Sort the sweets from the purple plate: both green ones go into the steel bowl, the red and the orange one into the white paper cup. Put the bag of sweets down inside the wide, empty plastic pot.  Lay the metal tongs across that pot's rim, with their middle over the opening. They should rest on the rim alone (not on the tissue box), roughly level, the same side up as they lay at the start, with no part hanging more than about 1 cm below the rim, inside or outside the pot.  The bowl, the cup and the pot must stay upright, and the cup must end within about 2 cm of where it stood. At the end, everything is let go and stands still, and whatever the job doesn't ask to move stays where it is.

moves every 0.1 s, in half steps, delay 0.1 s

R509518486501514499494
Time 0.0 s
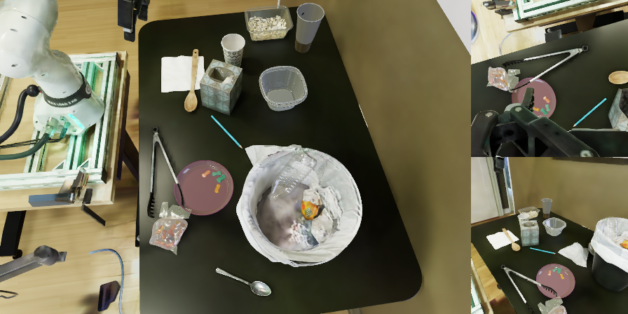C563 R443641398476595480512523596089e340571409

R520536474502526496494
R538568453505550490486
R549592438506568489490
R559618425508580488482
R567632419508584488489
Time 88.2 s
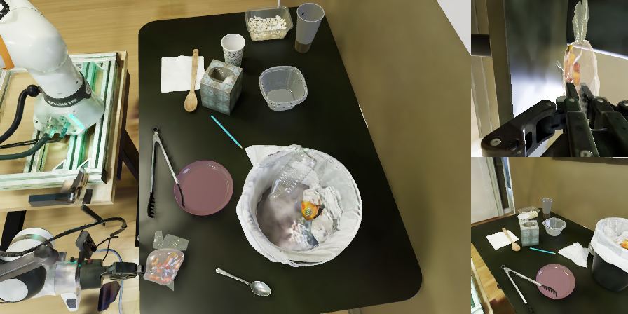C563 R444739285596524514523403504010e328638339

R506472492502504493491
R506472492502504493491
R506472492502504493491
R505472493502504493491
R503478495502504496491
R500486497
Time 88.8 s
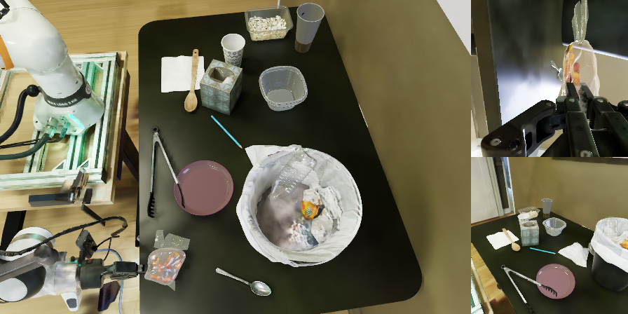C563 R445737284597522513522402504010e328637340

R500496497
R501500499
R501502499
R504502499
R503502497
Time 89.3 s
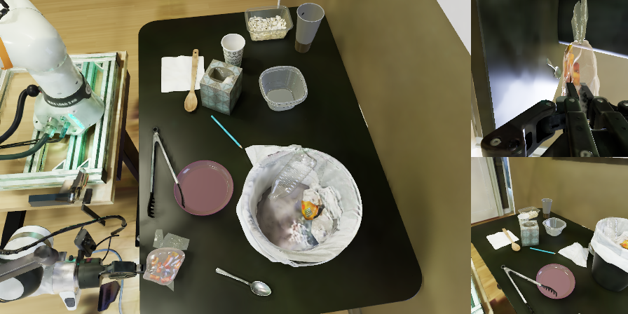C563 R444735284597521512521402503010e327637341

R503502497
hold
hold
hold
hold
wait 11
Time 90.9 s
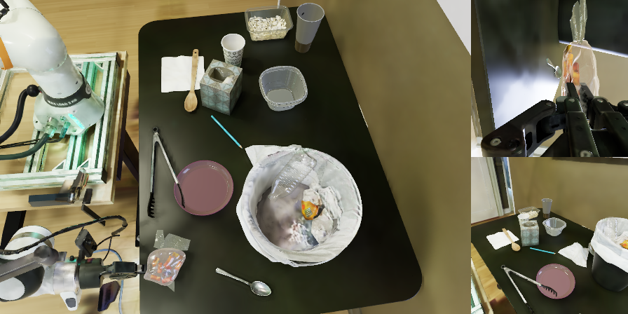C563 R445735284597521512521402503010e327637340

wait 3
R512494511501502501491
R524488518501504504491
R550476535501508510491
R571464552501512516491
R588448577500518521491
R594438599499520525491
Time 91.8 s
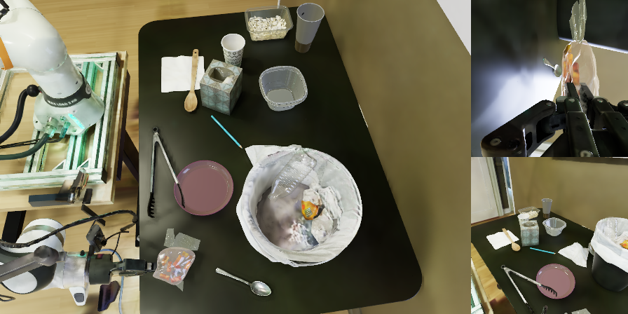C563 R453733285597525507525403500009e328636340

R579430628497514530491
R564426647495506531491
R533426661493484528491
R510428668492464524491
R481436667492452524491
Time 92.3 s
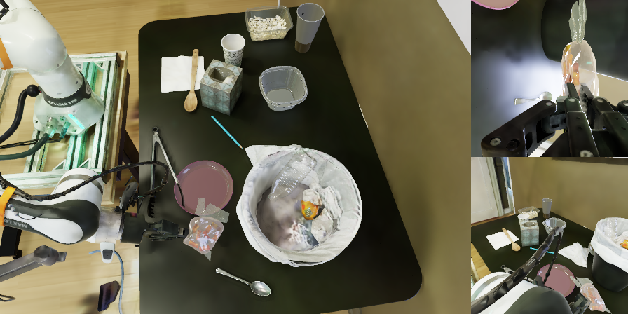C563 R473719306592539503539408500009e331629340

R459444670491448529491
R462446676492440536491
R468448681491436541491
R501456676481432551491
R530466666472430562491
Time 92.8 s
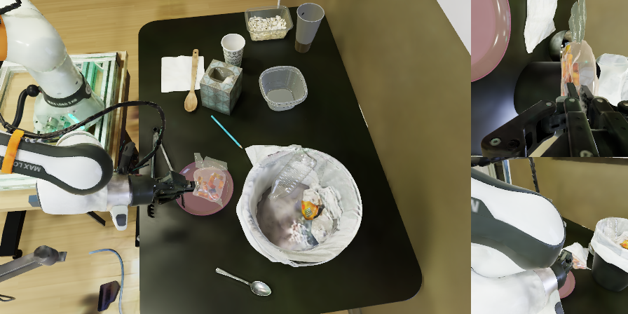C563 R476703334584546528542411518009e341602347

R568480648465430566491
R593490629459430569491
R607496611457434560491
R615492596458436549491
R614490591463440533491
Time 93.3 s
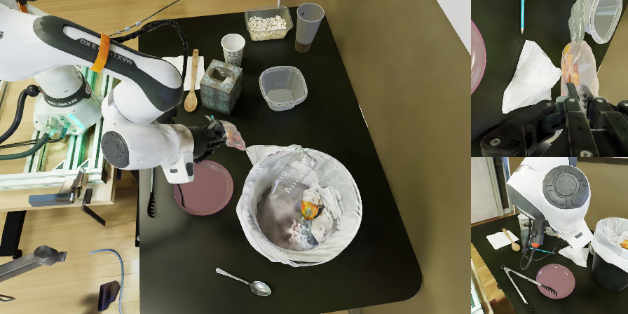C563 R493697362552570548550429549009e374577360

R611492591472442522491
R602502596479446516491
R596510602484448515491
R587520607492450509491
R582526609500452508491
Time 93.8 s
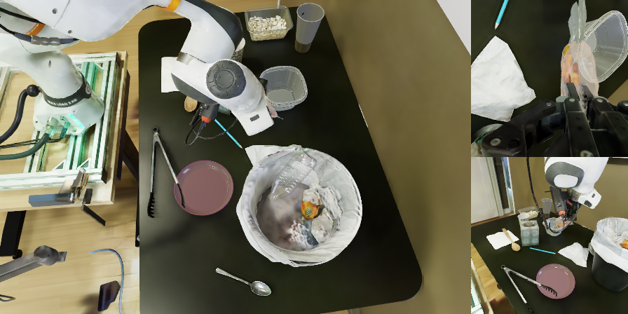C563 R519695389521587545531451581009e403578369

R575532608504456507491e604572488
R572534605505458506491e605576495
R569536607505458506491
R567536611504456504491
R562542603504456504491
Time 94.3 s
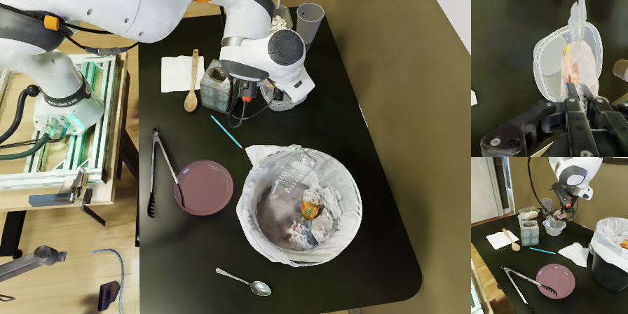C563 R533698414506587549508451587009e422589370

R556548592503458503491
R543566563503470503491
R530580540503480503491
R515592516501488504491
R505598503500492503491
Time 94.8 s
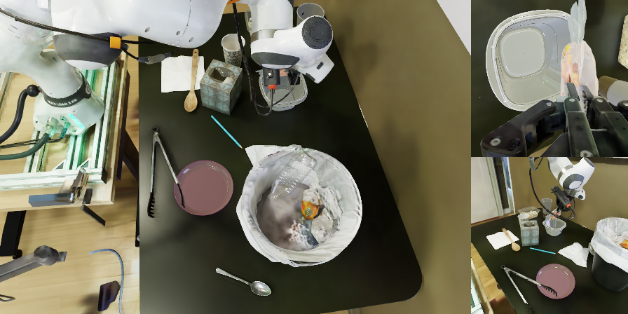C563 R542708433496587550493450586009e436603374

R504592499500494500491
R506584500
R506572500499494496491
R506564500499496496491
R507542496499496496491
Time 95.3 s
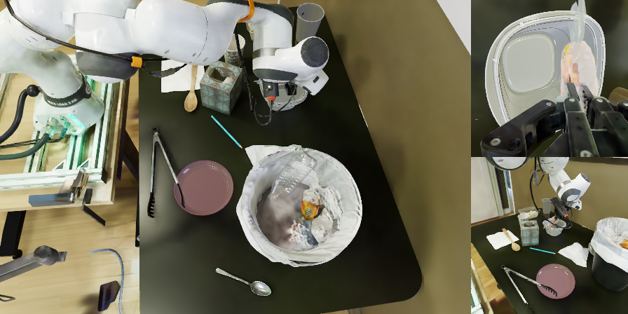C563 R541723435494586551493449586009e442612375

R508526491497496497491
R506512486497496497491
R507506483497496497491
R504506483497494497491
R501508486497494497491
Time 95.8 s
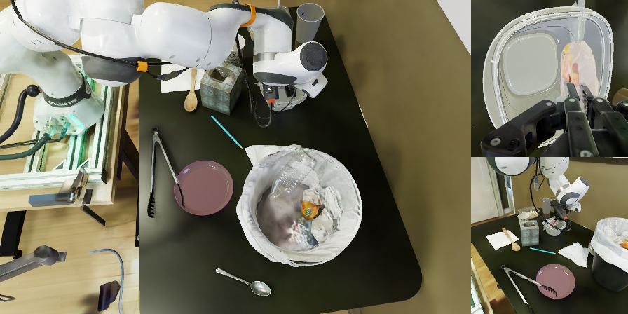C563 R542726436494586551493449586009e443614375

R499508487
R499506493
R499502496
R500500500
hold
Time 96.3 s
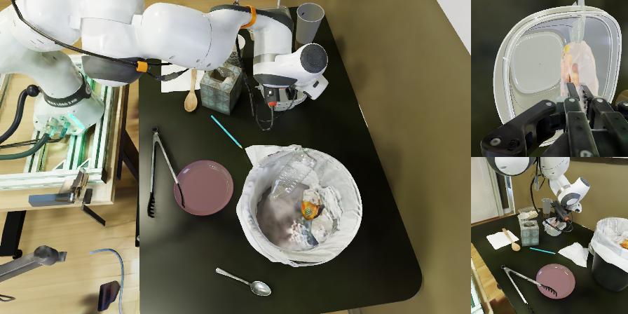C563 R542727434494587550490450586009e443614375

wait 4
R497506500
R496512501
R496514501
R496516501
R499518501
R501516501
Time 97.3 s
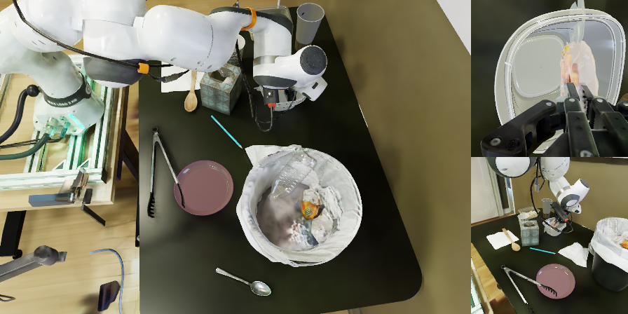C563 R541729434493587550490450586009e444615375

R504516502
R505518503
R504518502
R504524502
R500500500500500500491
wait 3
R500500500500500500523
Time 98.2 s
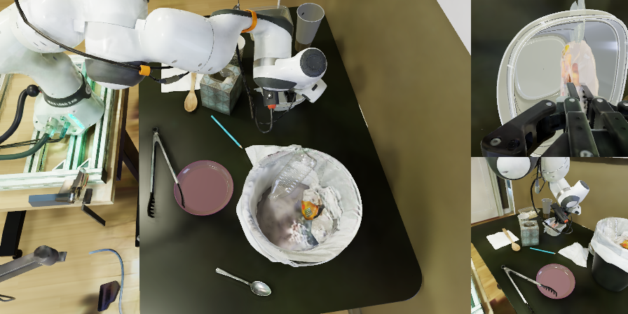C563 R541731434493586550490450586009e444616375

R500498500500500500523
R500498500500500500522
R500498500500500500513
hold
hold
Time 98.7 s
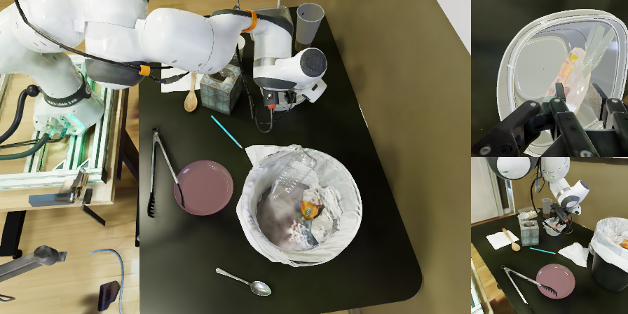C563 R541731434493586550490450586033e444616375

R501480489
R501460477
R503438465
R501418456
R483410457497510500500
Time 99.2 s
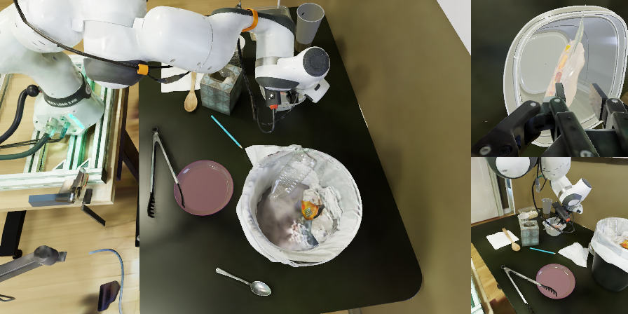C563 R543727432493587549490450586032e443614374

R464410460493522501500
R411434445487536504500
R367458429481546503500
R328482407477556504500
R301496391471562507500
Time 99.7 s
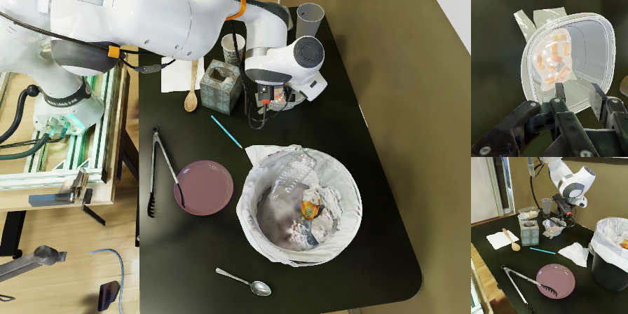C563 R540715423499588547499453588032e436603372

R289508383468570510500e357340566
R284512381465574512500
R286512380464576514500
R289512378462576512500
R293512376462576515500
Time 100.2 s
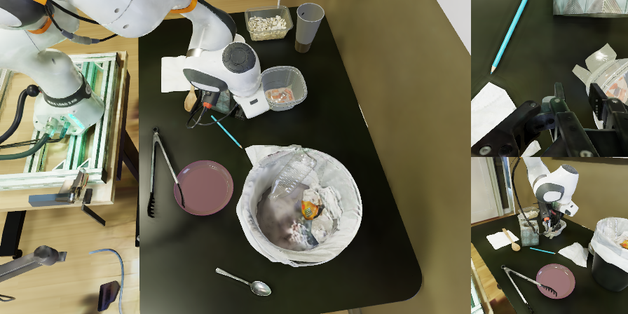C563 R507718402509595531539468586032e414580378

R295512375465576518500
R302514377468572518500
R307516380471570515500
R318522389474560513500
R329526398478552512500
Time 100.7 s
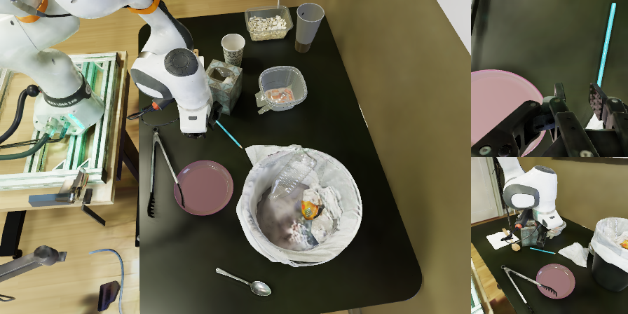C563 R478722383506599513572487568032e402570390

R349526415482542510500
R369524429487536509500
R398518449491528505500
R421514463491524502500
R447506483494516500500
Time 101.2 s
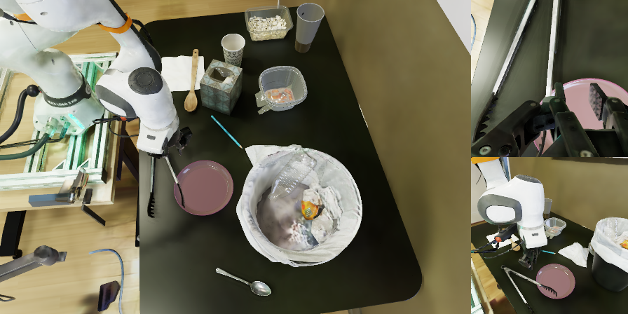C563 R452728365499600503587499549032e396568390

R466502495496512498500
R477500504496508498500
R481498506495506497500
R481498506495506497500
R481498506497506497500
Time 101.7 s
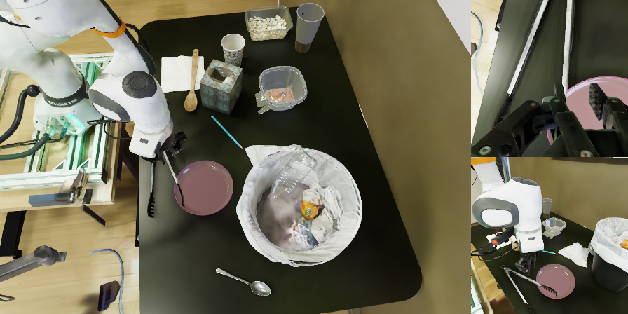C563 R449729363498600502589501546032e396568389

R483498505497506497500
R489496502
R493496501
hold
hold
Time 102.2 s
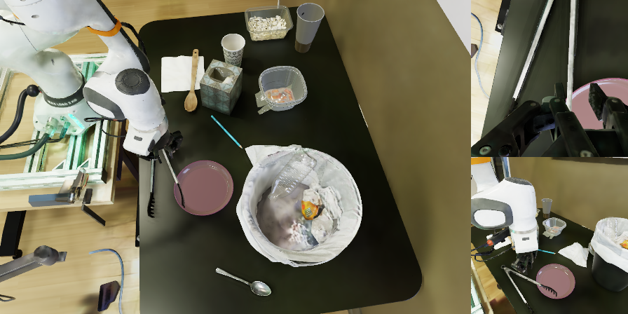C563 R447729363500600500590500543032e395567391

hold
R504502502
R503502500
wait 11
R503516503
R501528504
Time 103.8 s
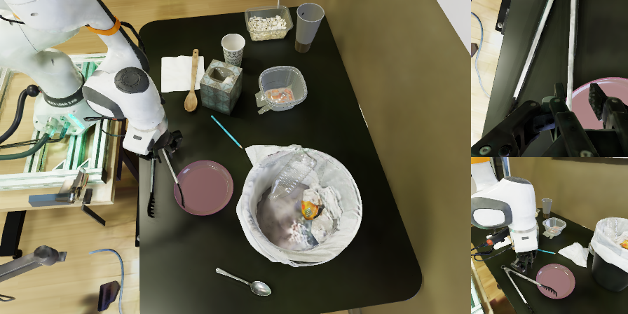C563 R447728363500600500590500543032e394567391

R500542506
R501550507
R502562511
R505572512504498502500
R504576510
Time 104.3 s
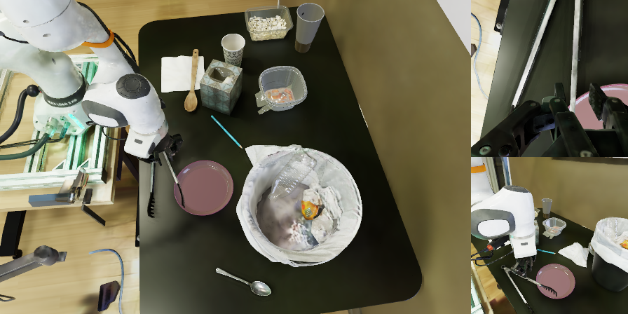C563 R446735364500600500590500543032e400571384

R505576506
R504570502
R504564502
R503546500
R503528500
